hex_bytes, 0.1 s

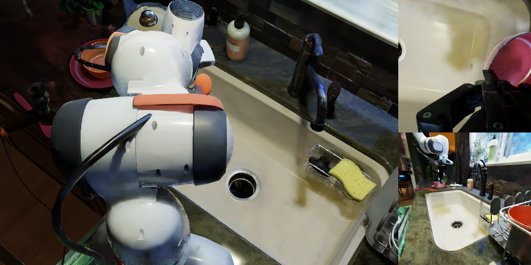R -84 992 664, -17 99 2, -89 -16 43, 3. Camera 1098, 0 87 50, 100 0 0

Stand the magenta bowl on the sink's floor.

84D6C88AA80D811805FFF
